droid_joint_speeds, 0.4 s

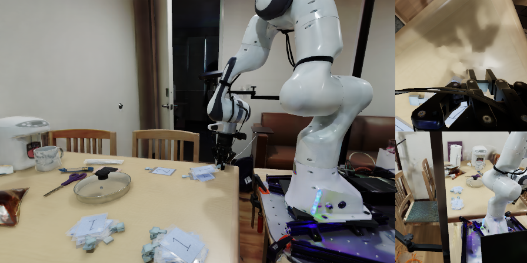R joints -68 19 19 -150 19 165 -120, 289 -292 32, 11 15 -98, -80 60 0, 22. Camera 257 609 417, 16 -96 -23, -99 -16 1

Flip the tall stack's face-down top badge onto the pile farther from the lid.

[0.02, 0.00, -0.01, 0.00, 0.02, 0.00, -0.01, 1.00]
